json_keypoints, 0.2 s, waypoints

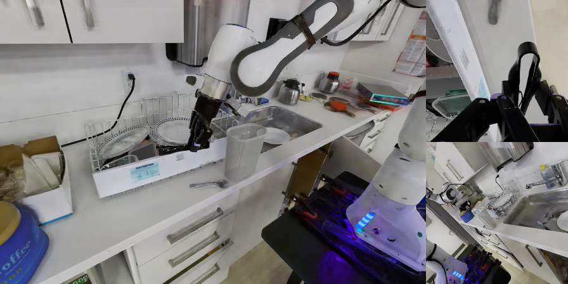R 442 401 213, 9 27 -96, -95 32 0, 32. Camera -17 697 564, 66 -54 -52, -60 -80 7
{"arm": {"points": [430.6, 368.4, 328.1, 466.7, 392.9, 213.3, 417.2, 409.4, 213.1]}}

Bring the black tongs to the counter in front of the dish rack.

{"arm": {"points": [430.3, 395.0, 297.1, 451.2, 427.3, 183.0, 432.1, 433.3, 183.0]}}
